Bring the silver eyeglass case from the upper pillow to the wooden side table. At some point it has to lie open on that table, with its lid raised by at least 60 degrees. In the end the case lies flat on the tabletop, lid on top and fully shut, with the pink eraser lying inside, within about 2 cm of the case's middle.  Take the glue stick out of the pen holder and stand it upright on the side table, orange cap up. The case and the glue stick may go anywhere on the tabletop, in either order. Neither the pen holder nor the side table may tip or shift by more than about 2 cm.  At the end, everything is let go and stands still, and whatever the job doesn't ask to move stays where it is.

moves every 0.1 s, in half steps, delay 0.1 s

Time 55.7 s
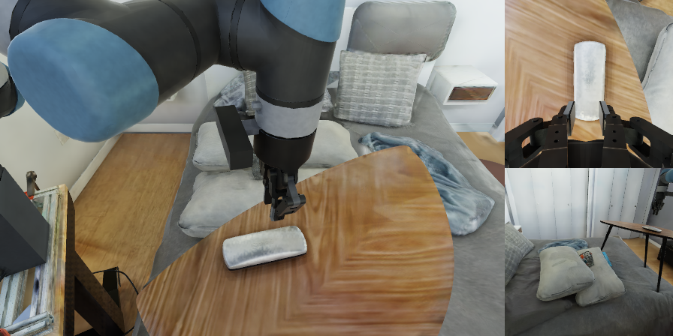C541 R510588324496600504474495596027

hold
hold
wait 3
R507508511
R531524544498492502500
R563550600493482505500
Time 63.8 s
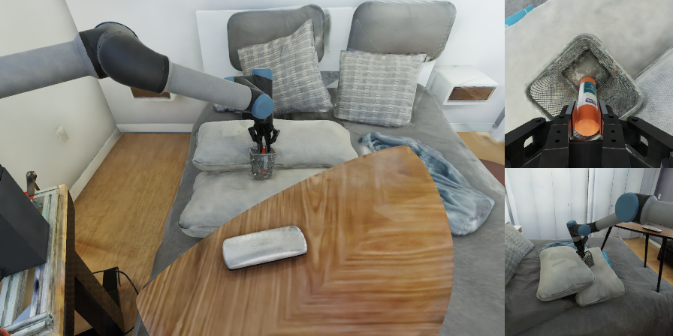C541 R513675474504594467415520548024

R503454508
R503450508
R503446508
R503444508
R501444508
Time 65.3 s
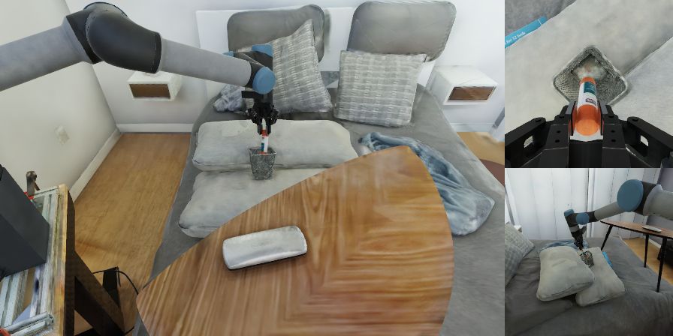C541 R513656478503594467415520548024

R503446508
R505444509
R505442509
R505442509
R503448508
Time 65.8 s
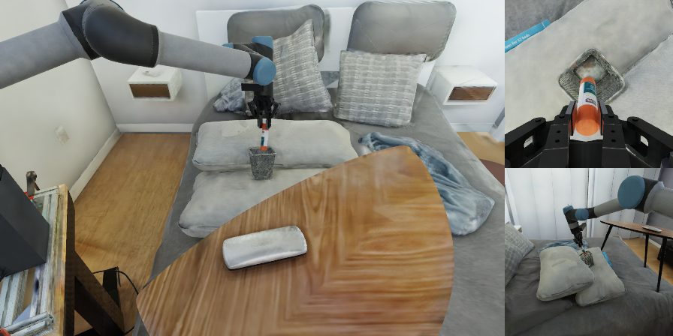C541 R513649479503594467415520548024

R503458506
R504470504
R504478502
R504484500
R504488500
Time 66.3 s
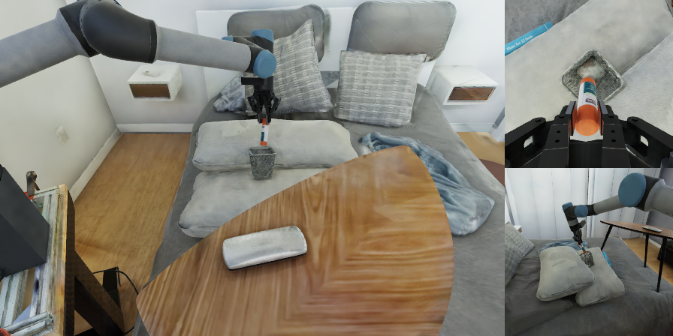C541 R513645480503594467415520548024

R504490498
R504490498
R504492498
R502496498
hold
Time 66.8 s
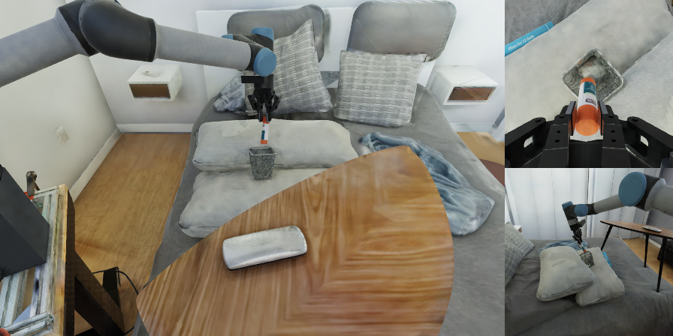C541 R513643480504594467415520548024

hold
hold
R500504498
R500504498
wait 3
R498504500
R510494483502502500490
R544464432510512499490
R590420357520526498490
R633366263532540498490
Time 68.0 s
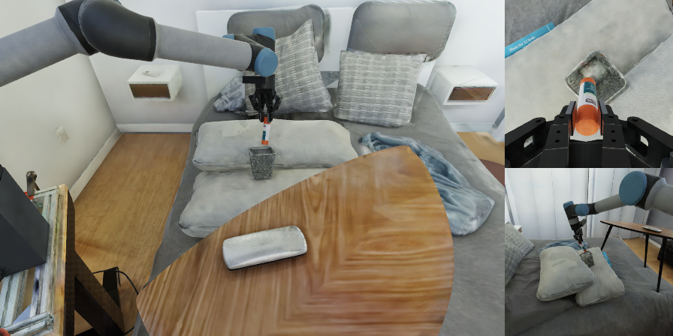C541 R515642477503595469416519550024

R616378289528536497490
R586404336523526496490
R592378283529534493490
R567404330523526494490
R581358237531540489490
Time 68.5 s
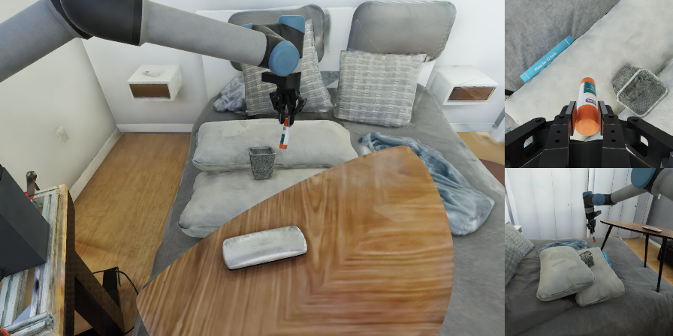C541 R531626448500598482426512566024

R562384287525532491490
R558344207534542486490
R539376271526532487490
R526344207532540481490
R515380274524532485490
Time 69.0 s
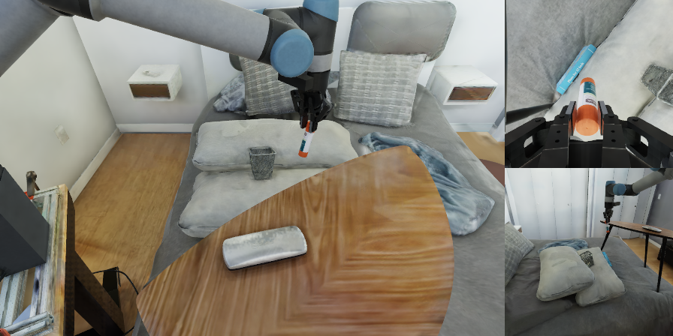C541 R541608412503600496440505580024

R497358230528538479490
R492392296522528484490
R477378272522532480490
R466382281520530480490
R462398311518526482490
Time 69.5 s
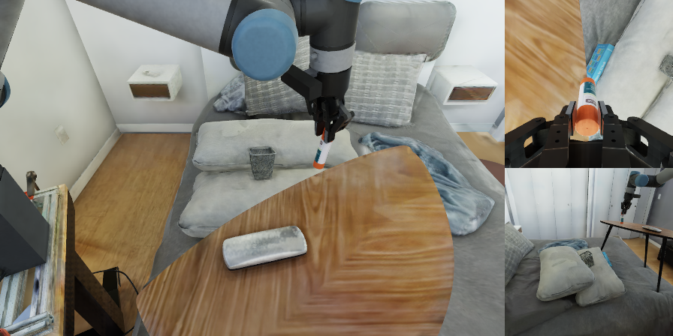C541 R541589376512599508455498589024

R469424364512520485490
R479452417507512491490
R489472457505506494490
R494484479
R497490492
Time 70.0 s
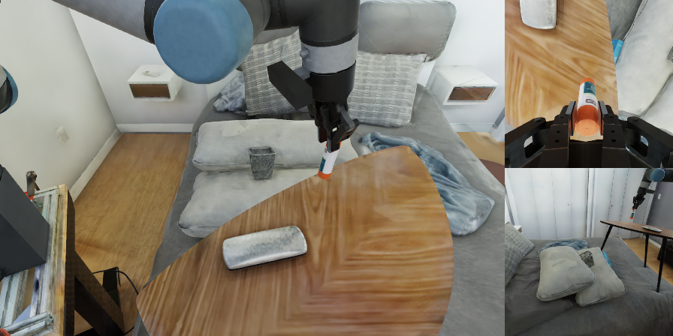C541 R537579356520597513463495593024

R498492496
R500494500
R500496500
hold
hold
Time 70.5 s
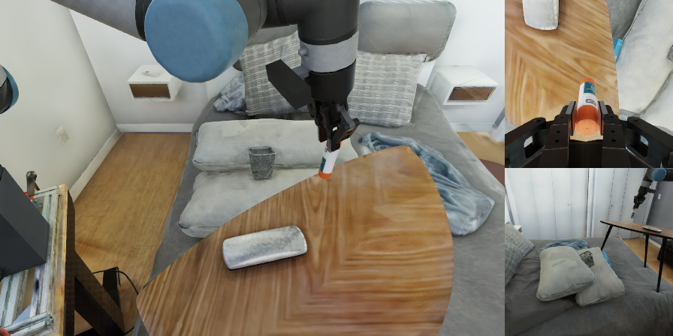C541 R537578355520597514464495593024

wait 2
R500514502
R498526502
R498532502
R498542502
R498548502
R498552504
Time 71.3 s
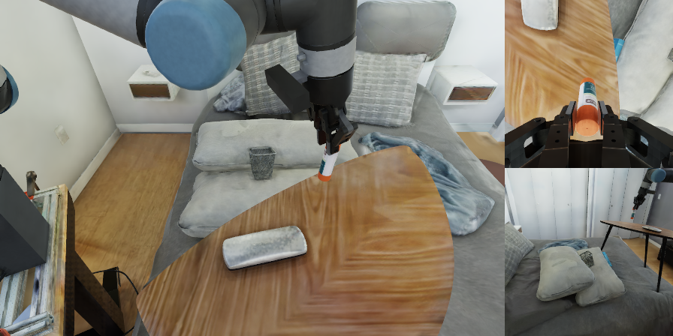C541 R537581355521597514464495593024

R498552504
R498544504
R498542504
R498540504
R498540504
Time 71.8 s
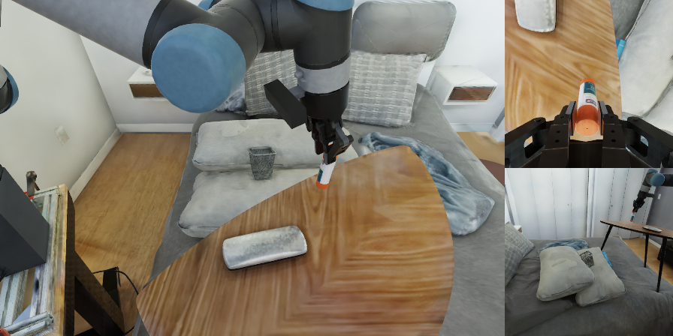C541 R536586355521597514464495593024

R498538504
R498536504
R498534504
R498532504
R498530504
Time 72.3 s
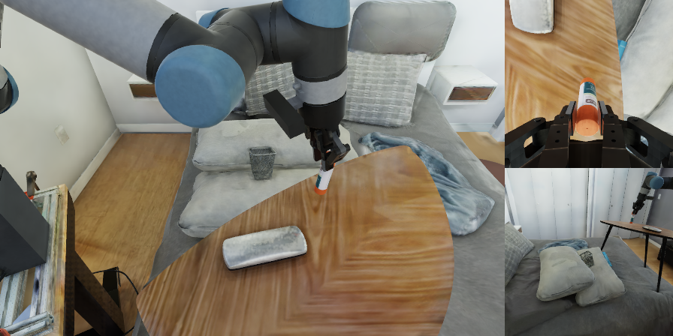C541 R536591355521597514464495593024

R500528504
R500526504
R500524504
R498522504
R498522504
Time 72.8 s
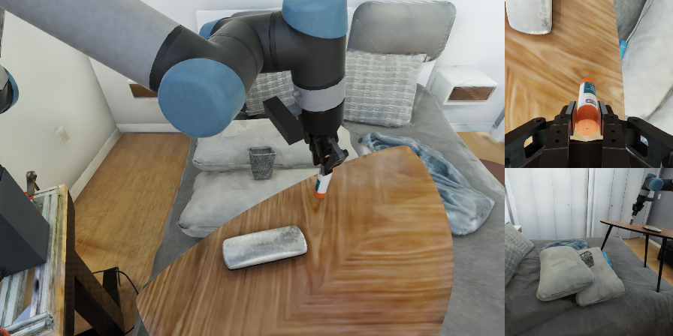C541 R536593355521597514464495593024

R498520504
R498520504
R500518504
R500518504
R500518504
